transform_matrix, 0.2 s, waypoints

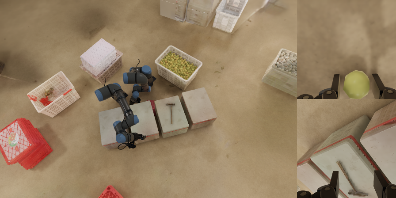R 709 -259 500, 6 60 -80, -78 -46 -41, 43. L 129 -158 15, -16 -34 -93, 90 -43 0, 40. Camera 1175 -363 2165, -41 19 -89, 54 84 -7
right matrix: 0.617 -0.784 0.065 0.709 -0.653 -0.464 0.599 -0.259 -0.439 -0.412 -0.798 0.500; gripper: 0.043
left matrix: 0.398 0.904 -0.158 0.129 0.838 -0.428 -0.340 -0.158 -0.375 0.003 -0.927 0.015; gripper: 0.040

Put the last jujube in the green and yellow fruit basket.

left matrix: 0.398 0.904 -0.157 0.129 0.838 -0.428 -0.339 -0.158 -0.374 0.003 -0.928 0.015; gripper: 0.026
